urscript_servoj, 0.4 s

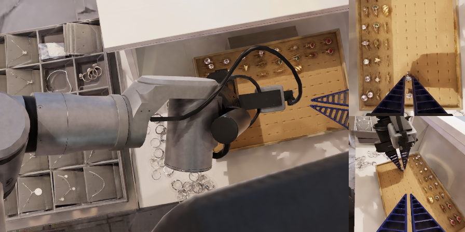R joints 17 -94 33 -113 -18 -30 -80, 263 -272 137, 50 71 -49, 87 -43 26, 8. L joints -87 20 -97 -93 48 44 76, 324 -148 63, 22 -45 -87, -95 12 -30, 15. Camera 144 24 875, 22 -7 -97, -28 -96 0
servoj([0.3007, -1.6455, 0.5822, -1.9641, -0.3193, -0.5187, -1.3894]) # right
rq_move(234) # right
servoj([-1.5101, 0.3433, -1.6941, -1.6165, 0.8417, 0.7636, 1.3299]) # left
rq_move(219) # left

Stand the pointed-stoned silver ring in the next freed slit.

servoj([0.3008, -1.6575, 0.5860, -1.9330, -0.3164, -0.5518, -1.3777]) # right
rq_move(237) # right
servoj([-1.5654, 0.2677, -1.6947, -1.5592, 0.9344, 0.8598, 1.3445]) # left
rq_move(228) # left
